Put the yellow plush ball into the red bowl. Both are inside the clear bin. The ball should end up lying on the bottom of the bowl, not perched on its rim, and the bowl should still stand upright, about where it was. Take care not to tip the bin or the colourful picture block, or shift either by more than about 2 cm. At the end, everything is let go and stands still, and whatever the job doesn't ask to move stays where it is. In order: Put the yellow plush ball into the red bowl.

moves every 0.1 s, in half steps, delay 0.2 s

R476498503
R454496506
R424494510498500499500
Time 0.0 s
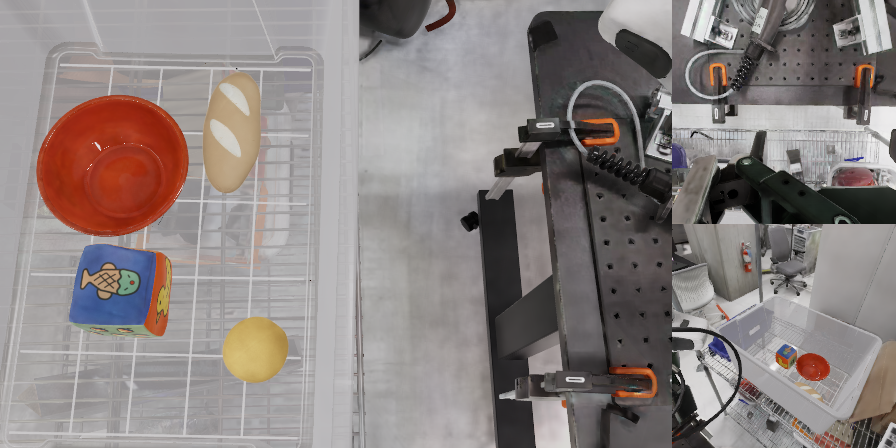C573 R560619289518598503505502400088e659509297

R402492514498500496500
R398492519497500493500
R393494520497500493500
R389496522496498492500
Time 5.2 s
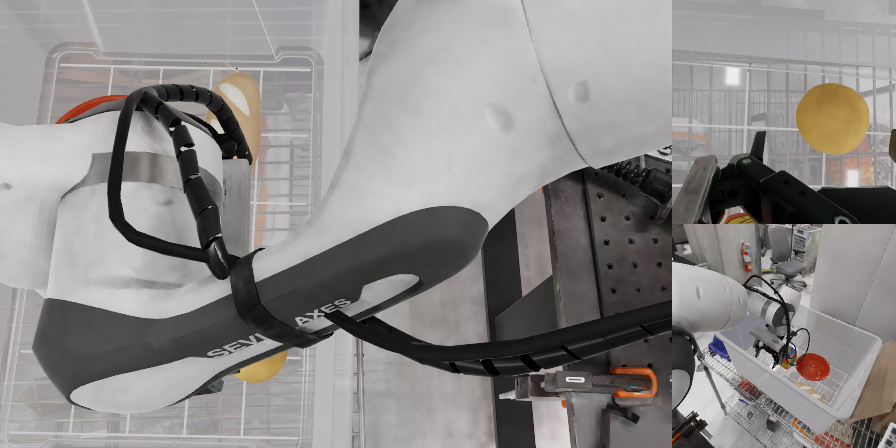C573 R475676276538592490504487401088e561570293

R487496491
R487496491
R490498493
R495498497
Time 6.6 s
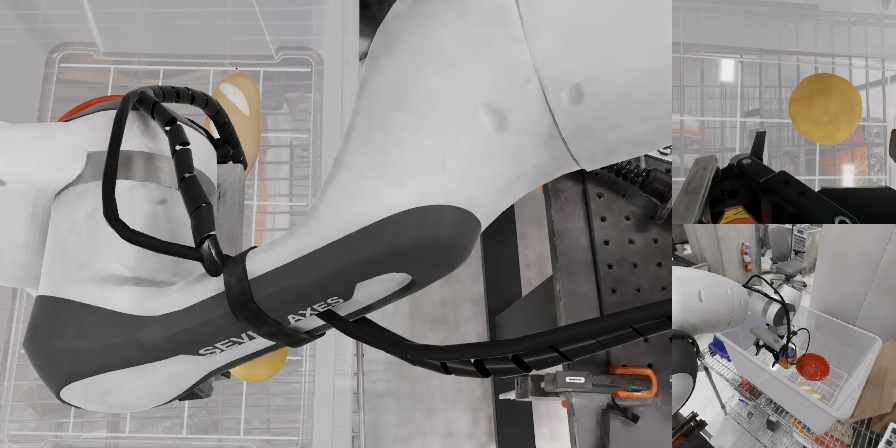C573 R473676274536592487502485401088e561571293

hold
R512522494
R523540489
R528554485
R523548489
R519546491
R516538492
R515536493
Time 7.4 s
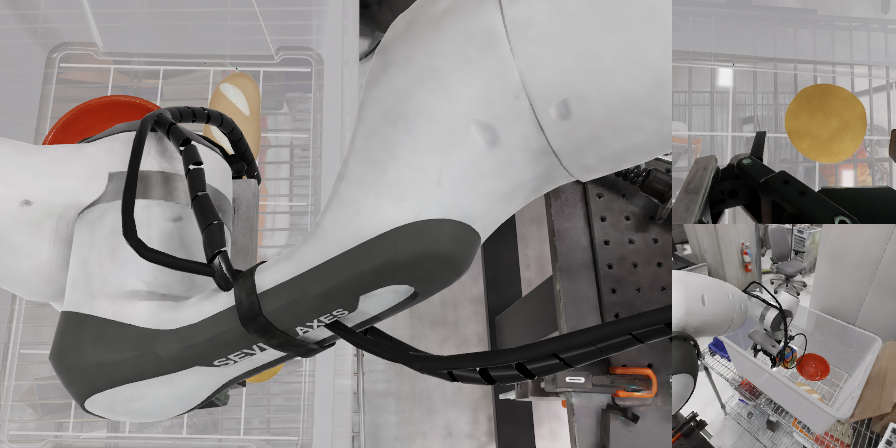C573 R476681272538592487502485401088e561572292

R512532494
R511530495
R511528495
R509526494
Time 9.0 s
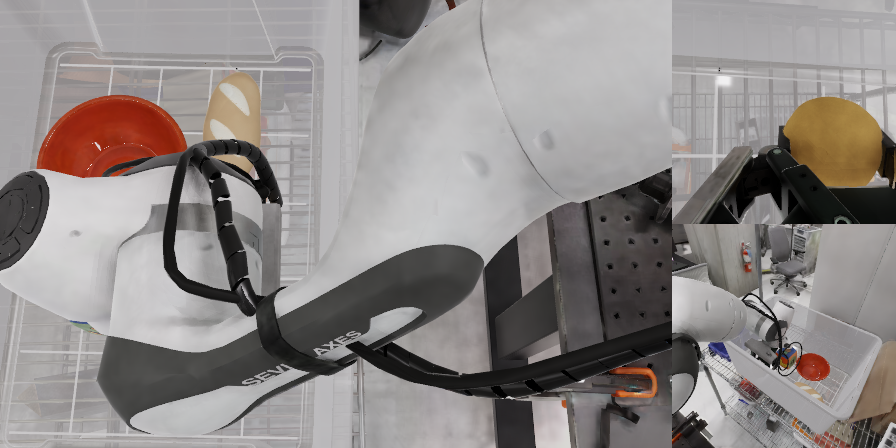C573 R480690271537592487502485401058e561572292

R505504503
R505504503
R505504503
R505504503
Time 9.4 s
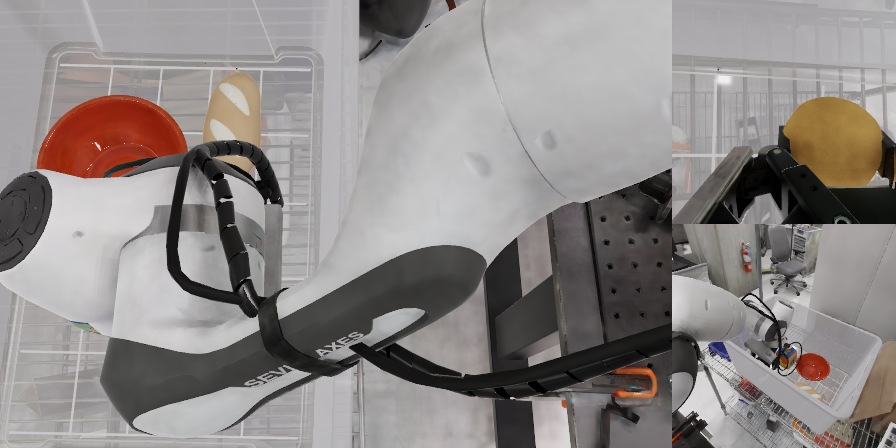C573 R480690270536592487502485401058e561572292

R505504503
R505504503
R505504503
R505504503
R505504503
R505504503
R503484507
R497464510
R493434527
R490406545
R488386572503500502490
R489374595504500508490
R484382616506498516490
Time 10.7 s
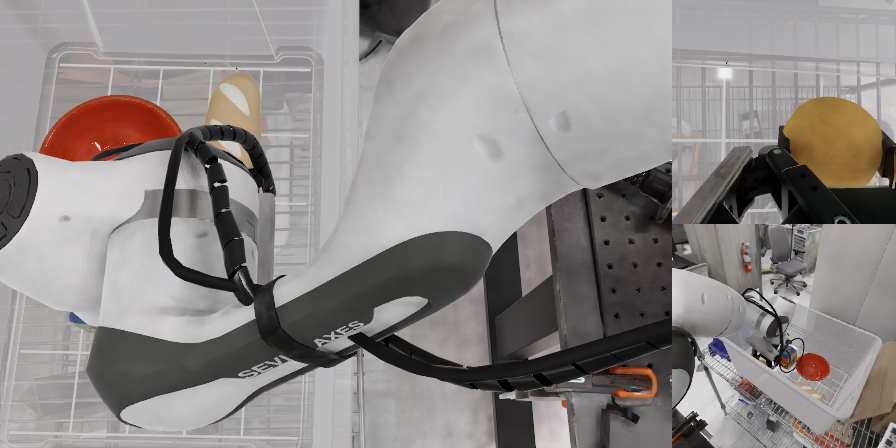C573 R477684273534593487502485401058e562568293

R482392625507496522490
R477418619507494527490
R473442606509492526490
R472458595509490526490
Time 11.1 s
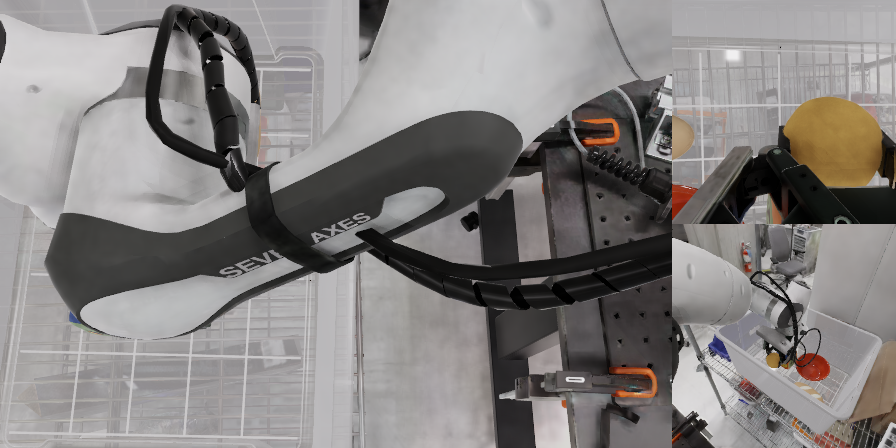C573 R470668287524596487499487401058e565558297

R461476585511490525490
R452488581511490525490
R444496578511490525490
R436506572511490525490
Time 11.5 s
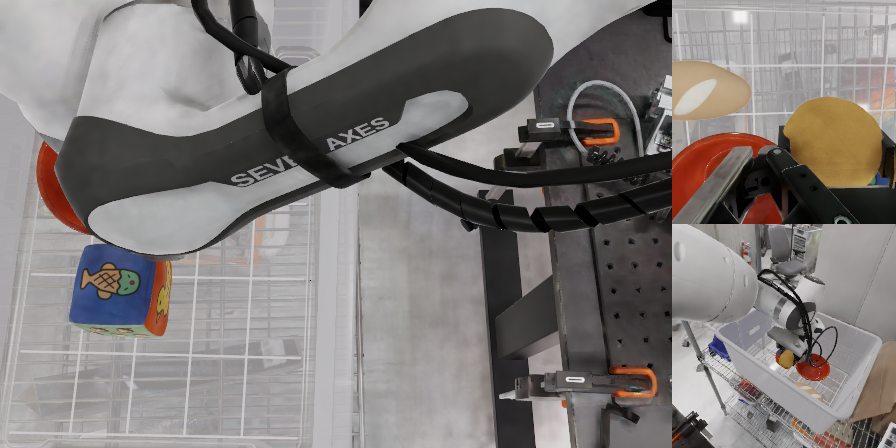C573 R463662300510599490500490401058e567552301

R430518568511490525490
R429526562511490523490
R441524549510490517490
R443524545509490511490
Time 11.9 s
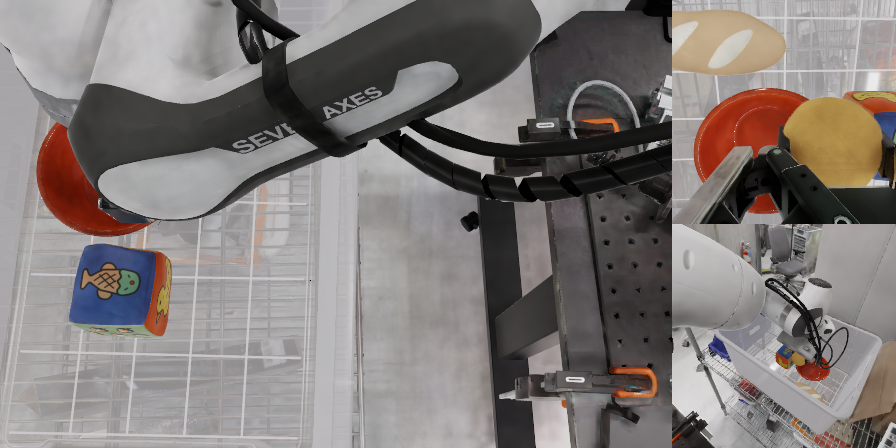C573 R454663309496600493500493400058e567553303

R447522543507490510490
R448520542509490509490
R452520540509492509490
R457518536507492507490
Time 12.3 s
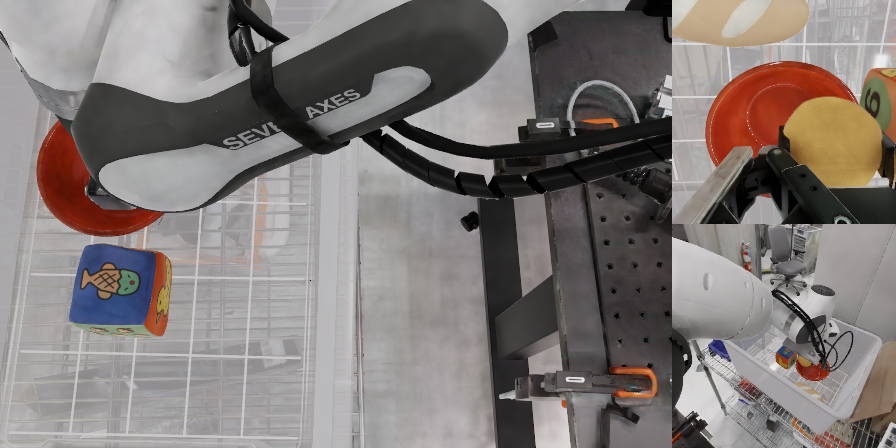C573 R448667313490599494501494400058e565558305

R462514532508490506490
R466510530508490506490
R468508528508490506490
R469508530508490506490
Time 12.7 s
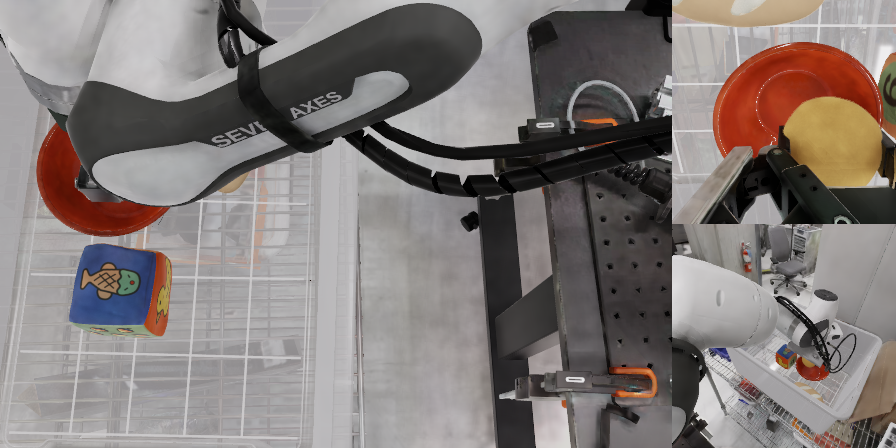C573 R444670316487599495501495400058e563563306

R471508531507490505490
R476506527508490503490
R480504525508490503490
R483502520506490502490
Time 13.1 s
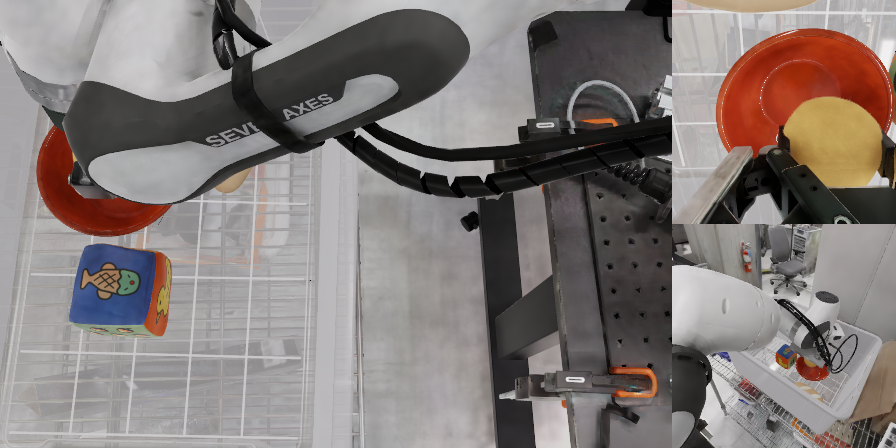C573 R442671317485599495501495400058e563565306

R486498520507490500490
R487498518507492500490
R489498519507492500490
R491500516506492499490
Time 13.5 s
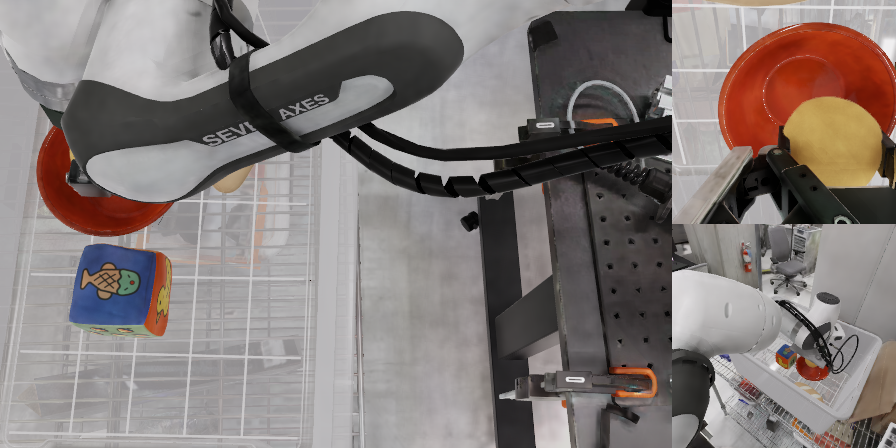C573 R440671318485599495501495400058e562567306

R496500512503494500490
R501500506
hold
R504498498
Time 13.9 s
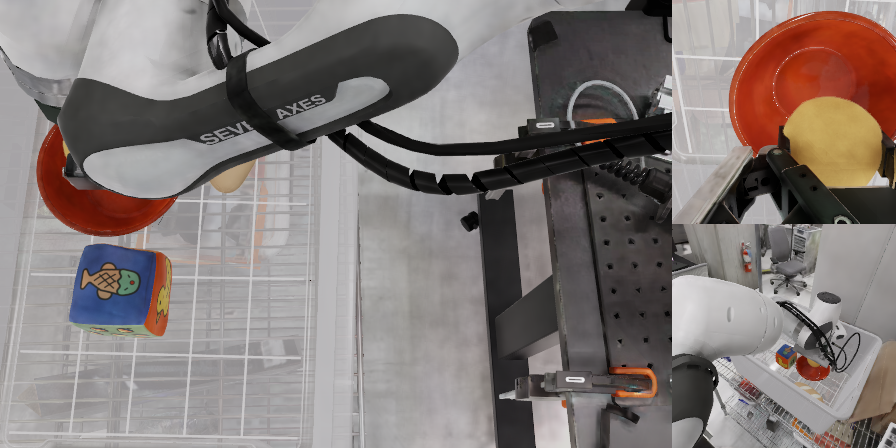C573 R439671320484599497505498400058e562569307

R502498497
R502498497
hold
hold
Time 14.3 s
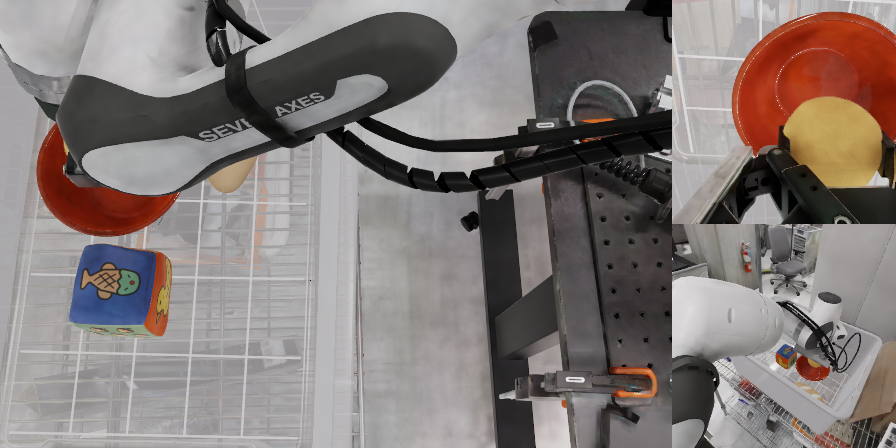C573 R439671320484599497505498400058e562569307

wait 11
R503526500
R502546497
R500560497
R496552499
R489548502
R484540501
R482536502
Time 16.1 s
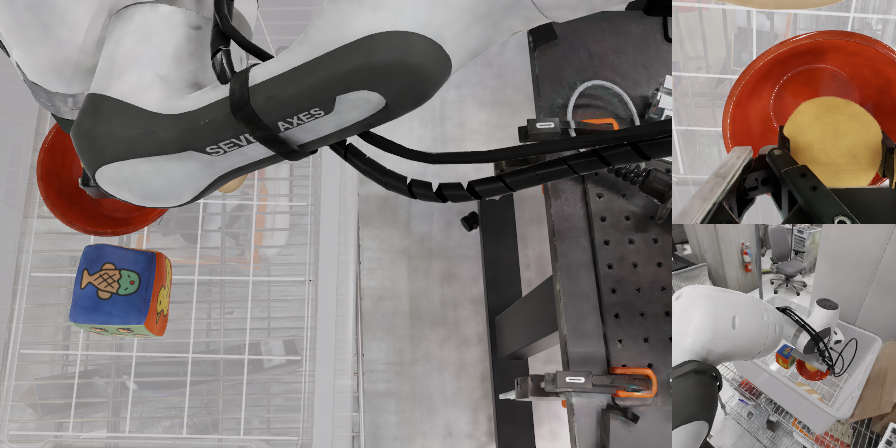C573 R441678319487599497505497400058e561571307

R479534502501502506490
R478530504501502506490
R476528503503502507490
R476528503503502507490
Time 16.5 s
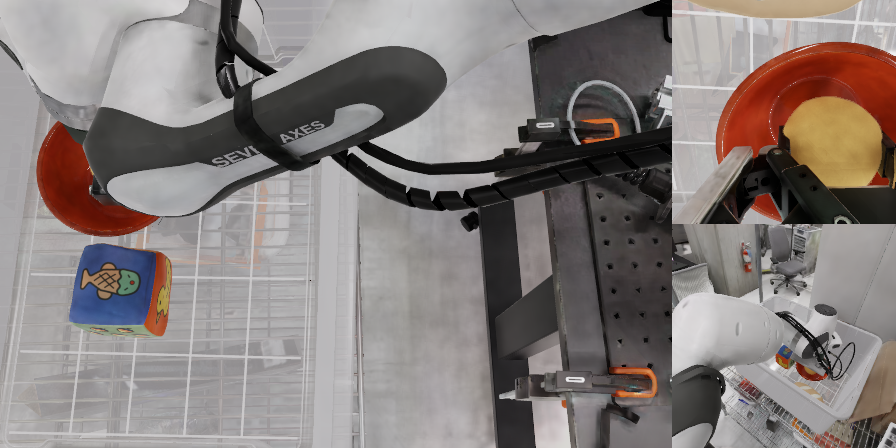C573 R442682319488599497505497400058e561574307

R476528503503502507490
R477524505503502507490
R477518505503502507490
R477514505503502507490
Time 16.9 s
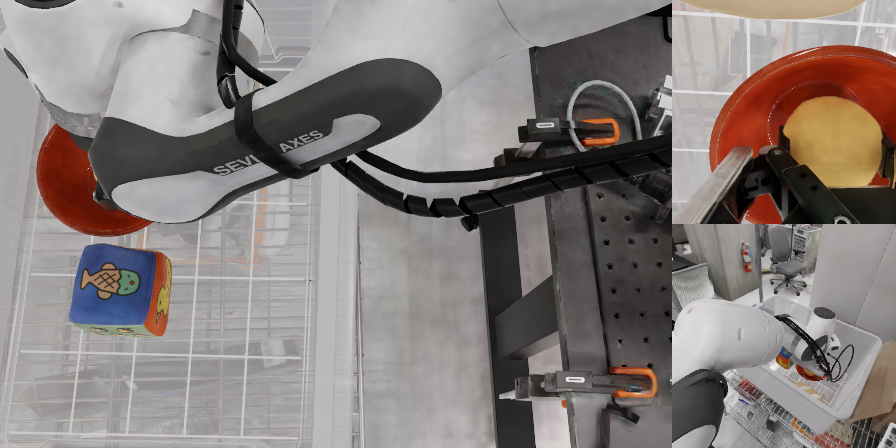C573 R442685319488599497505497400058e560576307

R477510505503502507490
R478508507501502506490
R482508504
R488508504
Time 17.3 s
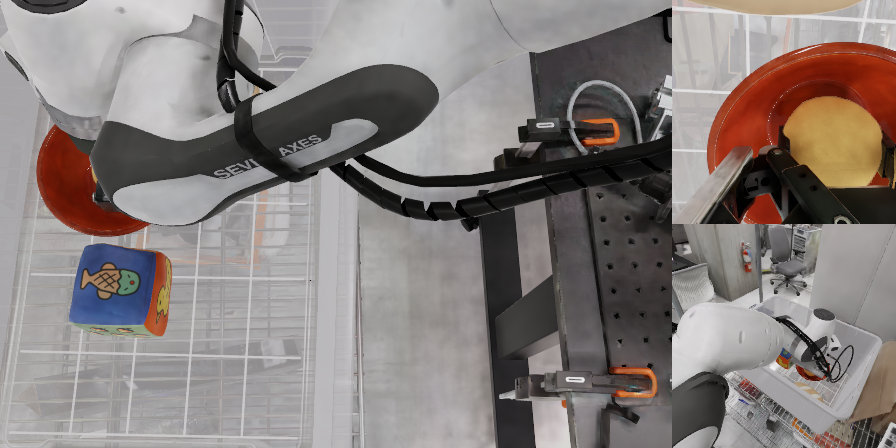C573 R441686319487599497505498400058e560578307

R492506504
R498502503
hold
R502496501
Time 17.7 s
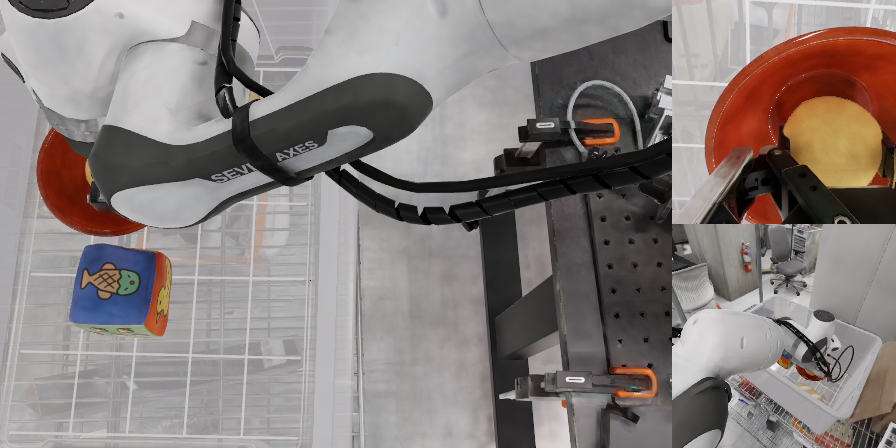C573 R439688319485599497505498400058e560580307

R503496502
R503498502
R504498501
R504498501
R504498501
R504498501
R504498501
R504498501
R504498501
R504498501
R504498501
R504498501
R506498499
R506498499
R504498498
R504498498500500500518
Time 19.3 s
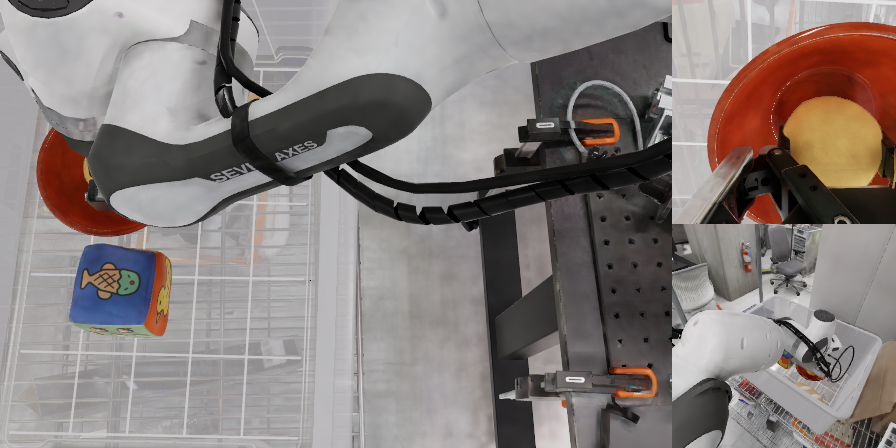C573 R439687320484599497504498400058e560581307

R504498498500500500518
R504500498500500500518
R503500500500500500511
hold
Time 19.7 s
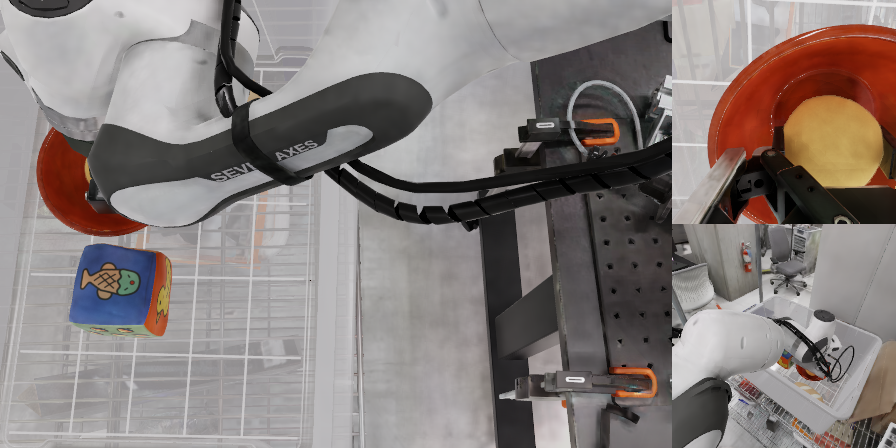C573 R439687320485599497504498400069e560580307

hold
hold
hold
hold
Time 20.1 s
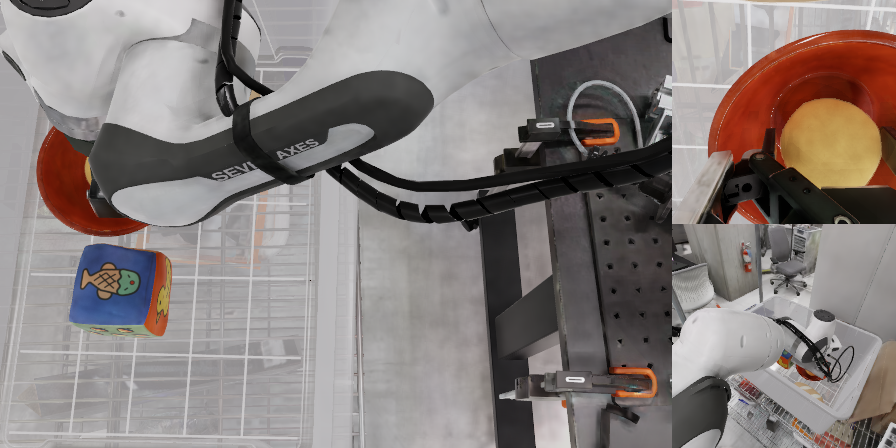C573 R440687319485599497504498400076e560579307

R496500499
R496500499
hold
R500480500
R502460501
R508424499
R516396499
R527378497500500497512
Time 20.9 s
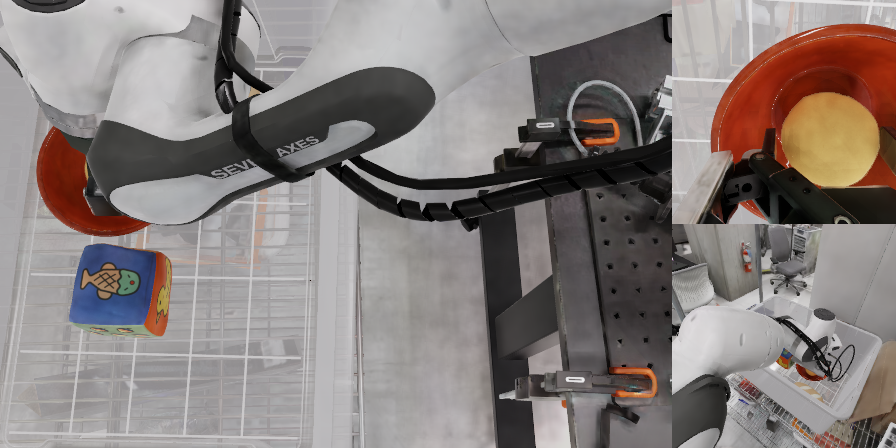C573 R439685320484599497504498400076e560577307

R537372497501500496512
R548374495499500494509
R556376493500500493500
R556398491499500492500
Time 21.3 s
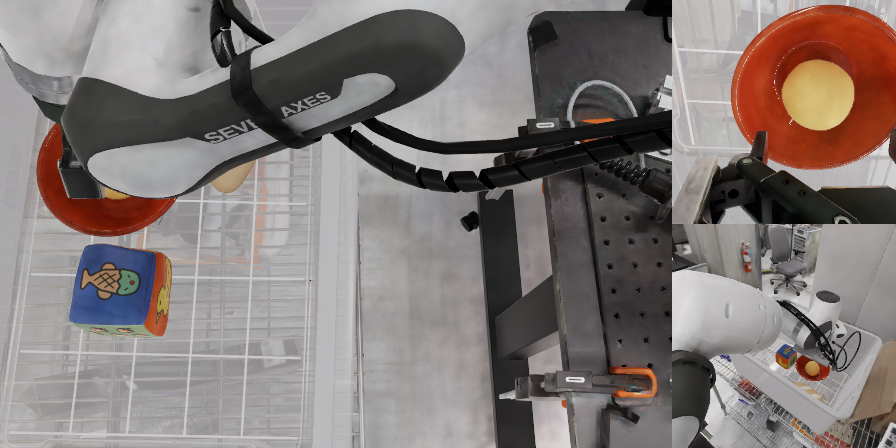C573 R439667320482598498505499400088e563565307

R553418491499500492500
R542454493500500493500
R531480495499500494500
R522498496
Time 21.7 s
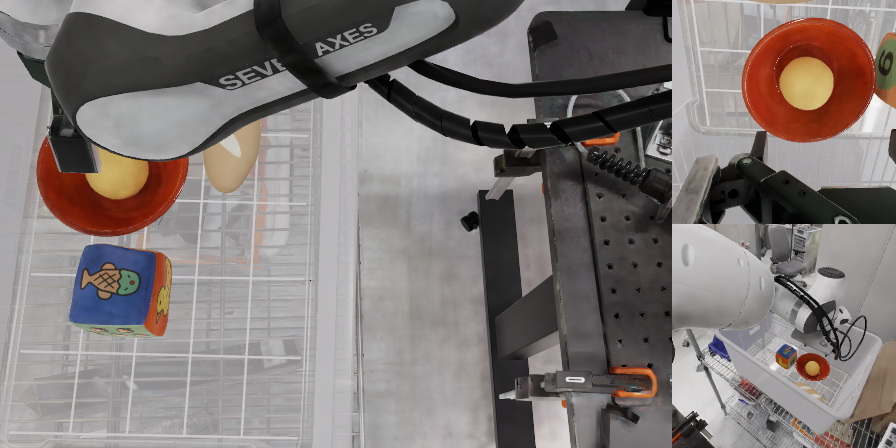C573 R443651319482598498505499400088e568552306

R515504496
R510504497
R504500498
R502496497
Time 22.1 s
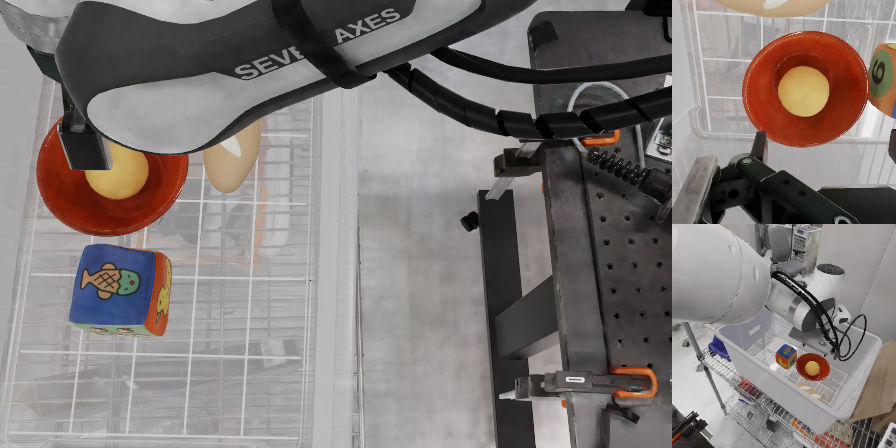C573 R446650319484599498505498400088e570548306

R501496498
R501496498
hold
hold
